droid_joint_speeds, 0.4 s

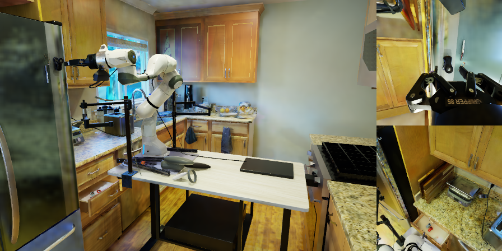R joints 9 -44 68 -107 -43 122 84, 109 574 630, 97 24 -10, -24 97 0, 66. Camera -934 1558 578, 36 -91 -20, -93 -37 0

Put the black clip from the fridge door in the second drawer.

[-0.16, 0.06, 0.02, 0.00, -0.07, 0.15, 0.03, 0.22]
